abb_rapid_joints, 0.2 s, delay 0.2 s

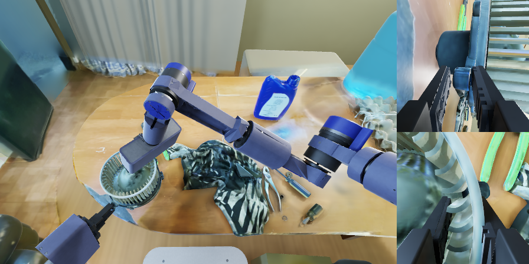R joints -18 109 31 -74 40 96 27, 428 139 122, 21 27 -94, 71 -70 -5, 16. L joints 122 110 -81 -130 -52 37 -13, 296 242 63, 85 -48 -22, 19 -10 98, 15. Base. Head 0 52. Camera 133 0 612, 63 -2 -78, -1 -100 1
T_ROB_R: MoveAbsJ [-18.5,108.8,31.0,-73.8,39.8,96.4,27.3], vmax, fine, tool0;
T_ROB_R: g_MoveTo 16.0;
T_ROB_L: MoveAbsJ [121.8,109.9,-81.1,-130.4,-51.8,36.5,-13.0], vmax, fine, tool0;
T_ROB_L: g_MoveTo 15.3;
Set_base [0.0,0.0,0.0];
Set_head [-0.1,51.9];

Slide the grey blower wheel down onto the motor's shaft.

T_ROB_R: MoveAbsJ [-18.6,108.7,30.9,-73.8,39.7,96.3,27.4], vmax, fine, tool0;
T_ROB_R: g_MoveTo 2.7;
T_ROB_L: MoveAbsJ [121.8,109.9,-81.1,-130.4,-51.8,36.5,-13.1], vmax, fine, tool0;
T_ROB_L: g_MoveTo 4.8;
Set_base [-0.1,-0.2,0.0];
Set_head [0.0,51.8];
